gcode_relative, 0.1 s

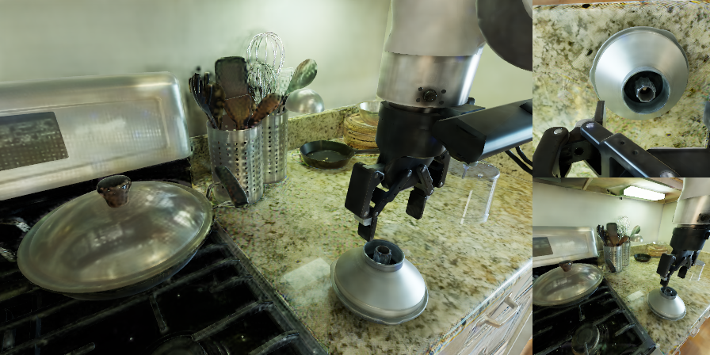R 404 200 132, 0 0 -100, 0 100 0, 88. Camera 196 500 381, 78 -43 -47, -49 -87 -1

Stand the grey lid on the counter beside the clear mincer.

G91 G1 X0.0 Y0.0 Z0.0 A0.0 B0.0 C0.0 S87.7
